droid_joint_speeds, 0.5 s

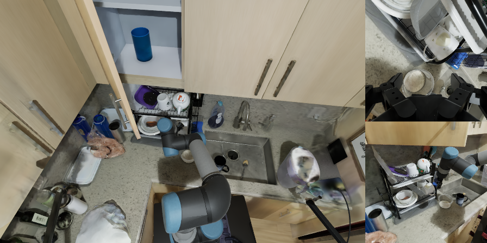R joints -164 -87 115 -139 -105 -31, 509 217 270, 41 -15 -90, 61 -69 39, 85. Camera -156 133 1300, 60 4 -80, 6 -100 0

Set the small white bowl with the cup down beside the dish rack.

[0.44, 0.33, -0.02, -0.55, -0.17, -0.53, 0.00]
